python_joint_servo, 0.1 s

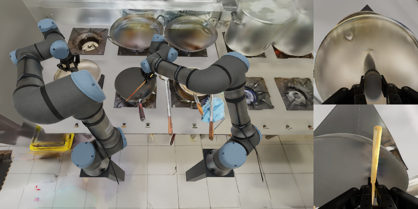R joints -49 -130 -76 -71 117 75, 535 83 98, -38 27 -89, -59 -81 1, 8. L joints -58 -96 -100 -74 90 -17, 514 521 240, 0 0 -100, 75 -67 0, 35. Camera -173 32 1069, 48 -2 -88, 0 -100 2
right.servo_j([-0.856, -2.268, -1.324, -1.243, 2.035, 1.312])
right.gripper.move(0.008)
left.servo_j([-1.018, -1.679, -1.742, -1.295, 1.576, -0.298])
left.gripper.move(0.035)

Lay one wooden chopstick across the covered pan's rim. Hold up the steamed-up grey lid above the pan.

right.servo_j([-0.856, -2.274, -1.326, -1.236, 2.034, 1.313])
right.gripper.move(0.000)
left.gripper.move(0.001)
